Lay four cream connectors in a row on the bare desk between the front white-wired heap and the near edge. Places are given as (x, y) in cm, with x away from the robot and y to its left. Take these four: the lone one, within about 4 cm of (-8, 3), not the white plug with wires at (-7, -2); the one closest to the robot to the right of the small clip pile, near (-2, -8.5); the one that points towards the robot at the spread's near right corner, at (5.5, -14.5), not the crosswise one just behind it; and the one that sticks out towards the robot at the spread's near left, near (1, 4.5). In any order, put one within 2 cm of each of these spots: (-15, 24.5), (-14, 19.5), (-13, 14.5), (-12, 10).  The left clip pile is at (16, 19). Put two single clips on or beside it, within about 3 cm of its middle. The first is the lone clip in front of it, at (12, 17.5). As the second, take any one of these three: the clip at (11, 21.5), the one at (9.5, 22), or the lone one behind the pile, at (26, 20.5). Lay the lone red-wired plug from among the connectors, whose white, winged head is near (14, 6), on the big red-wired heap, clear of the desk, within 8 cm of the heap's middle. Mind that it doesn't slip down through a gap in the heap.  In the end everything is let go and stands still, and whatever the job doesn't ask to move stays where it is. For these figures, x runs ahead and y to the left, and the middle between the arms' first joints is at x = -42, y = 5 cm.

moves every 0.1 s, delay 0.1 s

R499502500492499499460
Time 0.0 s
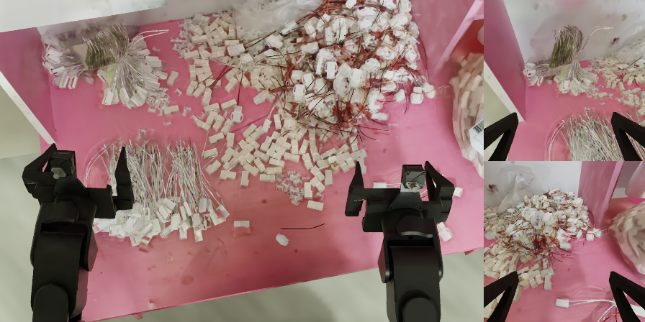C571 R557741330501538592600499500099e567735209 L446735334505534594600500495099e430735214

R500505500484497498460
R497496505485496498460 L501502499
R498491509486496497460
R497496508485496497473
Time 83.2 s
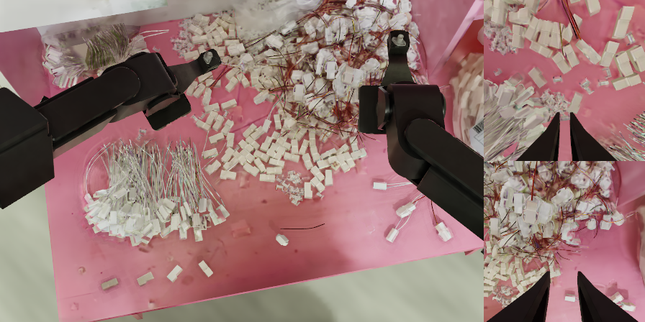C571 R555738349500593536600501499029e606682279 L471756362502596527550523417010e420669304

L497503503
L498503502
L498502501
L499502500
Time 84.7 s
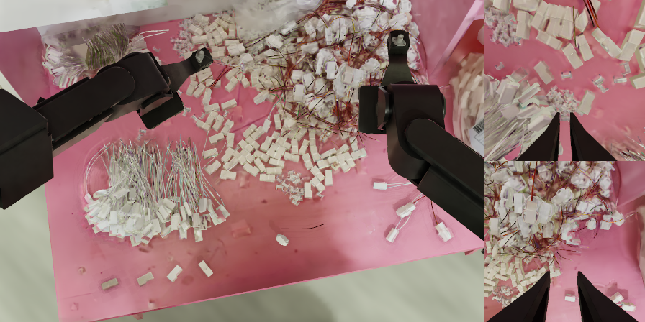C571 R555738349500593536600501499029e606682279 L468758364500596528552524418010e420670304

L508505499
L506504499
L505503499
L505502499
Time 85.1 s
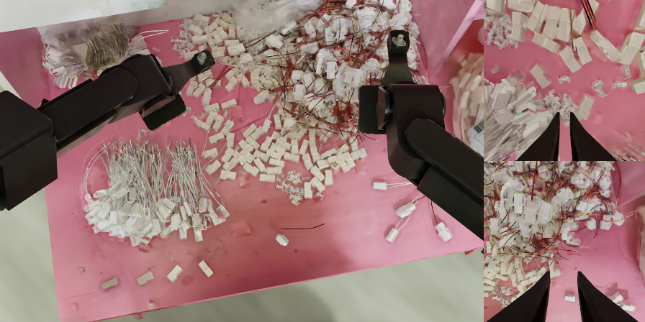C571 R555738349500593536600501499029e606682279 L468760364501596528552524418010e421671304

L507501499
L506500499
L505500499
L502500499
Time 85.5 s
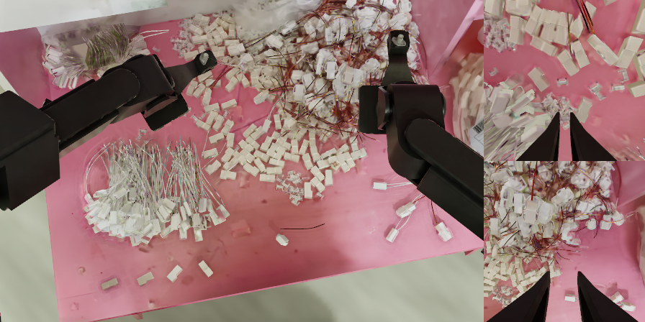C571 R555738349500593536600501499029e606682279 L469760364501596528551524417010e422671304

hold
hold
L501500500499500500514
L501500500500500500509
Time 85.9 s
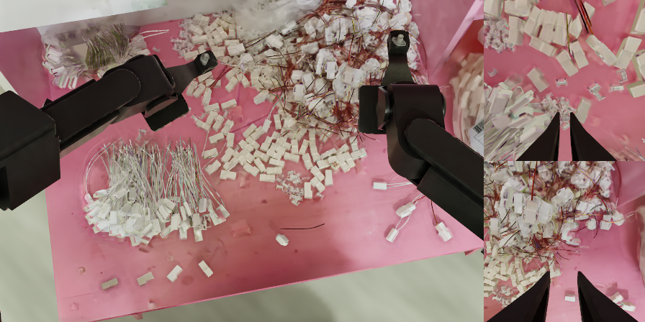C571 R555738349500593536600501499029e606682279 L469760363501596528551523417012e422672304

L501495503
L500490504
L499486505
L499484505
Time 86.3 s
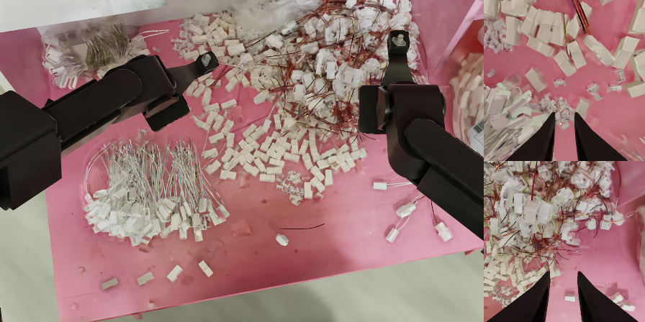C571 R555738349500593536600501499029e606682279 L469760363500596527551523417020e422671304

L498478504498492498500
L497475502495484496500
L490476499495482496500
L483479495495481496500
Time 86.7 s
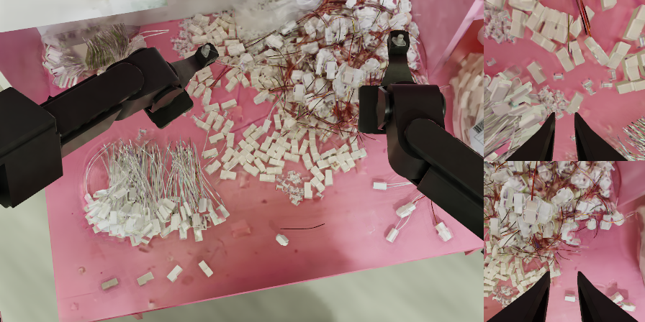C571 R555738349500593536600501499029e606682279 L470756361498598520561517423020e421670304

L478485491495481496500
L478490488494481496500
L481495485493481495500
L482500482493481495500e479510487
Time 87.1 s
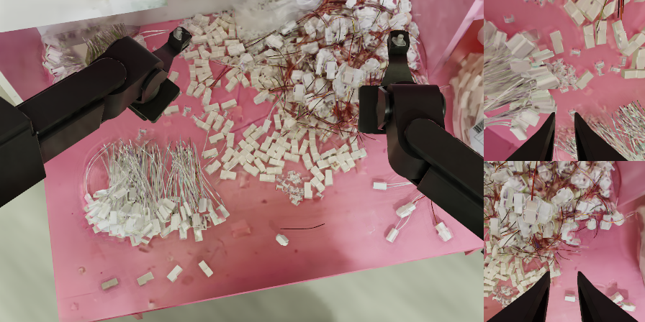C571 R555738349500593536600501499029e606682279 L464751358497599512581509442020e415670302

L482503484493481496500
L486505488492482496500
L490501496496489497500
L496502501500495498500
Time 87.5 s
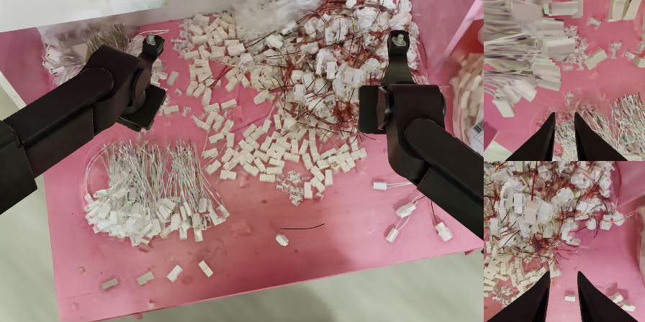C571 R555738349500593536600501499029e606682279 L459753352499600501592501461020e411674299

L499504502
L500505501
L500505501
L505504502
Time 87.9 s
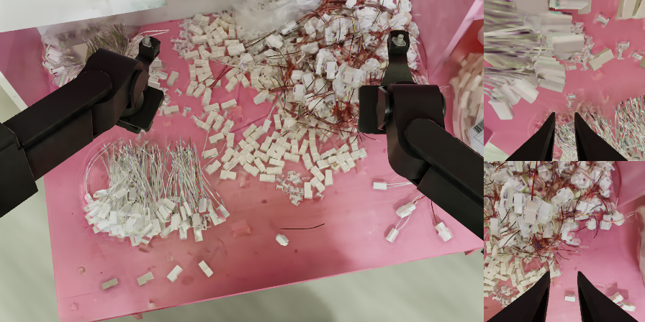C571 R555738349500593536600501499029e606682279 L459755351499600500593501464020e411675298

L505503501e506498504
L503503502e505497503
L499502502
L500499506
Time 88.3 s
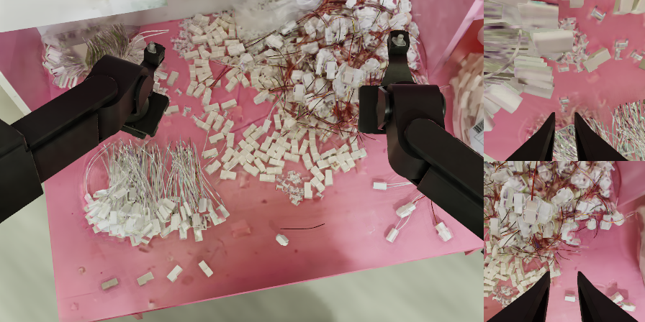C571 R555738349500593536600501499029e606682279 L460758350500600499593499464020e413676299

L501499504
L500499504
L500498504
L500497504
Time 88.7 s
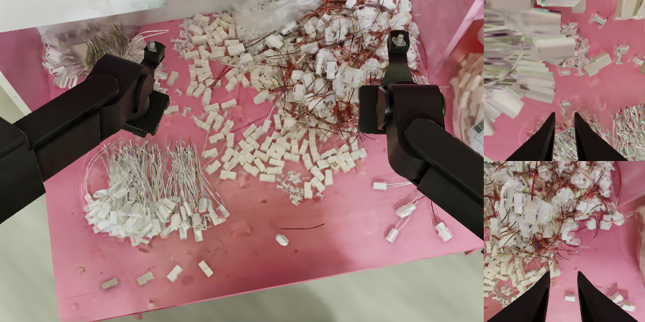C571 R555738349500593536600501499029e606682279 L461759351500600500594500465020e414676299

L500497503
L499497503
L500497503
L500498502
L499498502
L500498501
L500498501
L500498501
L500498501
L500498501
L500498501
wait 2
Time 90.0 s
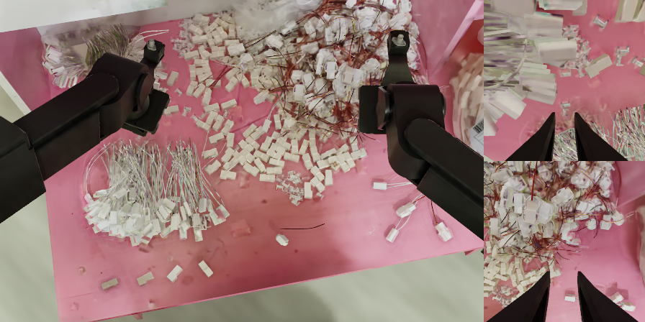C571 R555738349500593536600501499029e606682279 L461758351500600500594500465020e414676299

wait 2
L501504500500506500506
L502507500500512500506
L498510501500507502505
L496510502
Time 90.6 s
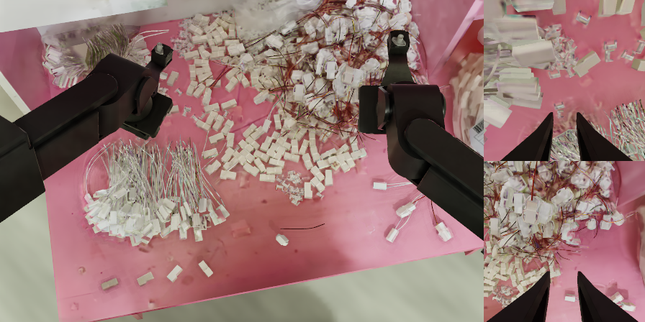C571 R555738349500593536600501499029e606682279 L462759351502600499590498456025e414676299

L499509501
L500510499
L499510498
L499510498
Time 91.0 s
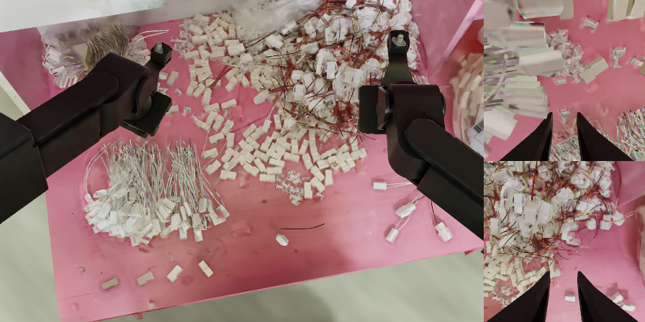C571 R555738349500593536600501499029e606682279 L461761352502600501590499456025e415676300

L499510497
L500511496
L500510495
L500510494
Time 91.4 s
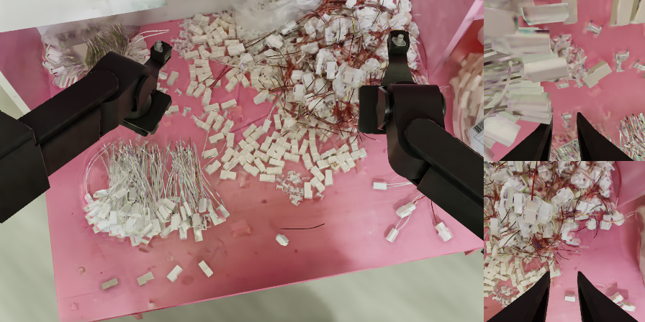C571 R555738349500593536600501499029e606682279 L461761353501600501590499456025e416676300

L500510494
L500509494
L500509494
L501507495
L500503498
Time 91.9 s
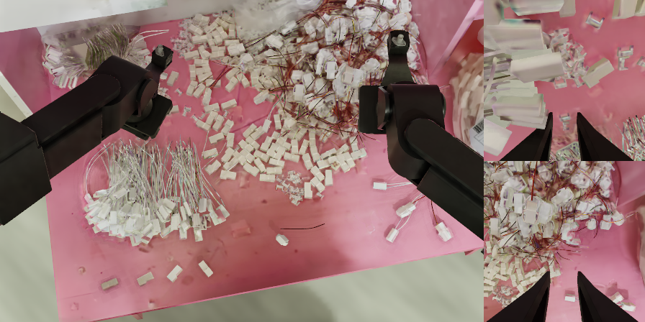C571 R555738349500593536600501499029e606682279 L461763352501600500590500456025e416677300

hold
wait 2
L499501500500500500495
L500501500500500500495
L499500500500500500495
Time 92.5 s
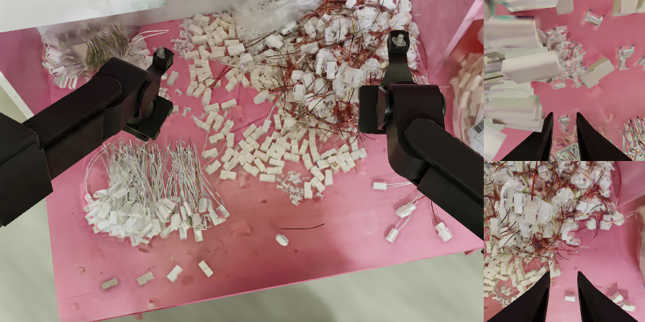C571 R555738349500593536600501499029e606682279 L461763352500600500590500455023e416677300

L500500500500500500495
L500500500500500500495
L500500500500500500495
L500500500500500500495
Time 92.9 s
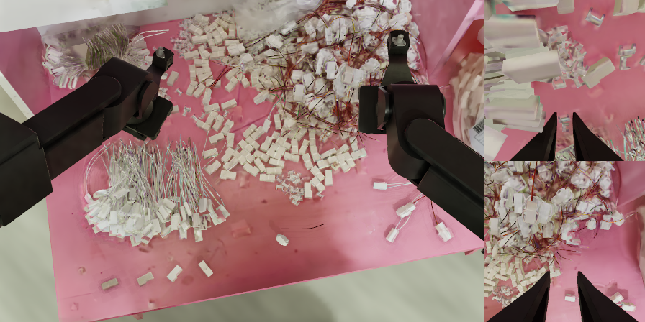C571 R555738349500593536600501499029e606682279 L461764352500600500590500456016e416677300

L500500500500500500495
L500500500500500500495
L500500500500500500495
L500500500500500500495
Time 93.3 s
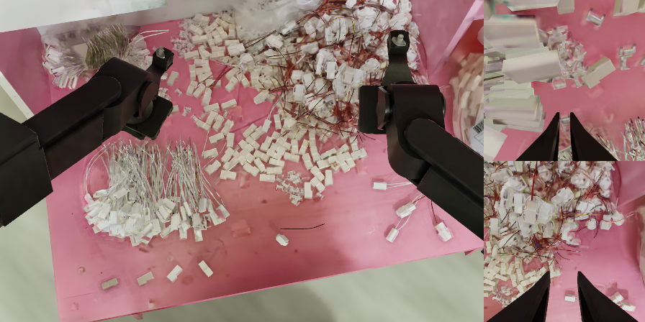C571 R555738349500593536600501499029e606682279 L461764352500600500590500455011e416677300

L500500500500500500495
L500500500500500500495
L500500500500500500508
hold
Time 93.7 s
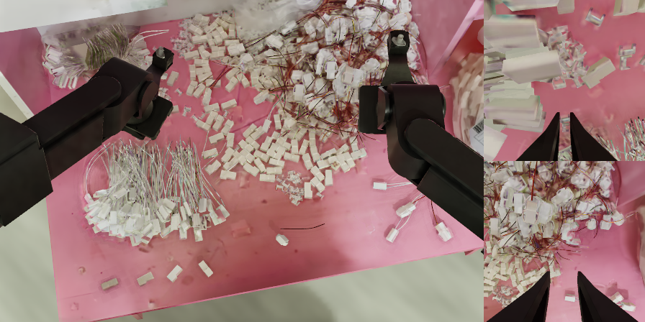C571 R555738349500593536600501499029e606682279 L461764352500600500590500455011e416677300

hold
hold
L500497503
L500493506
L500487509
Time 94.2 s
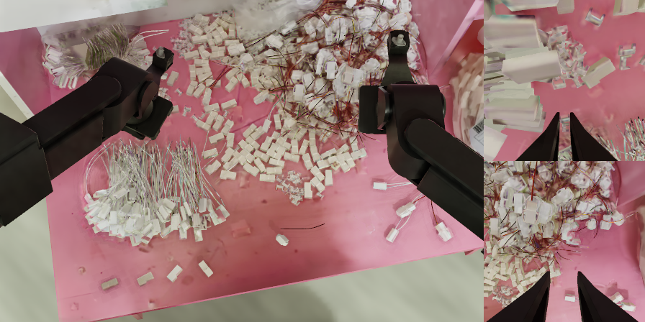C571 R555738349500593536600501499029e606682279 L461764352500600500589500455011e416677300

L500482511
L501479511504506500500
L501477511508512501500
L500476507509514502500
